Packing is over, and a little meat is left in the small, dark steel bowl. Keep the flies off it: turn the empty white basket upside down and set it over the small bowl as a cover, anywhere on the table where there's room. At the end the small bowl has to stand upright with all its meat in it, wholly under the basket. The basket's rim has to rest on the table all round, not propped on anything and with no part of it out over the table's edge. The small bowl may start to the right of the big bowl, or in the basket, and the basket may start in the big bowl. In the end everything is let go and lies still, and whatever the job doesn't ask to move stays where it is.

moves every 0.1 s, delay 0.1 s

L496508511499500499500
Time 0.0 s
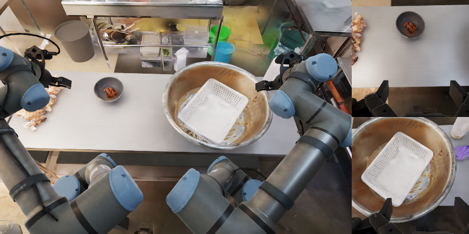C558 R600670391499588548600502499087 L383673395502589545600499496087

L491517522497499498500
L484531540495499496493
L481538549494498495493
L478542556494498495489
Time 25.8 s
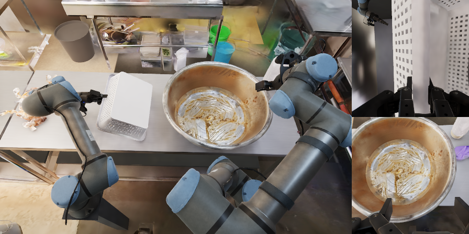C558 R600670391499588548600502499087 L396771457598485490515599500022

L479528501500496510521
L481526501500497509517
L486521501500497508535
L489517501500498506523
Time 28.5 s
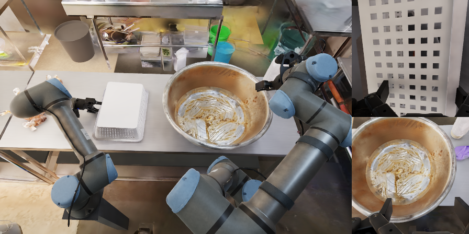C558 R600670391499588548600502499087 L383800458597524499476597500087

L497506501501500510500
L496503500500500512500
L495501500500500513500
L491495500500500509500
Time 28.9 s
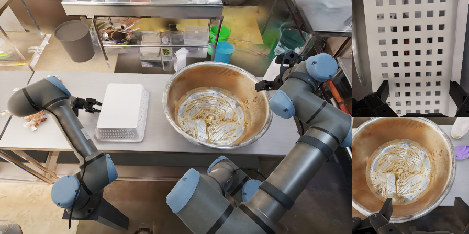C558 R600670391499588548600502499087 L381802458593537499463593500087

L488489501500500504500
L482477501500500503500
L477467501500500505500
L475455501501500509500
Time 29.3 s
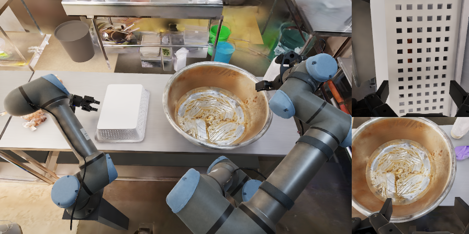C558 R600670391499588548600502499087 L376797458590544499456590500087

L475449501501500510500
L476442501501500513500
L476440501500500514500
L482451501500500512500
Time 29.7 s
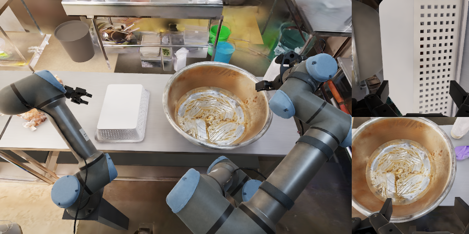C558 R600670391499588548600502499087 L367777458583556499444583501087

L486463501500500509500
L493483501500500504500
L496492500
hold
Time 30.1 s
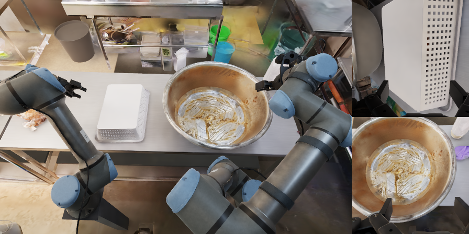C558 R600670391499588548600502499087 L363765458577564499436577501087

hold
hold
hold
hold
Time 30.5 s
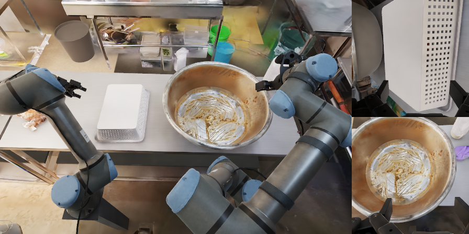C558 R600670391499588548600502499087 L363765458577564499436577501087

hold
hold
hold
hold
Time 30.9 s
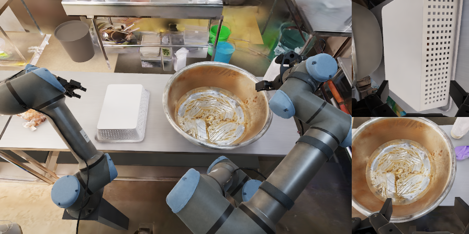C558 R600670391499588548600502499087 L363765458577564499436577501087

hold
hold
hold
hold
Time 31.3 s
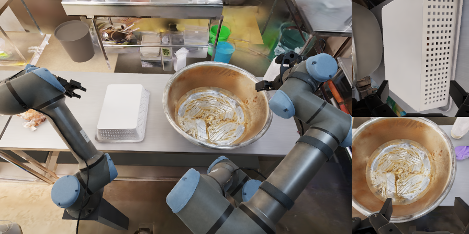C558 R600670391499588548600502499087 L363765458577564499436577501087

done
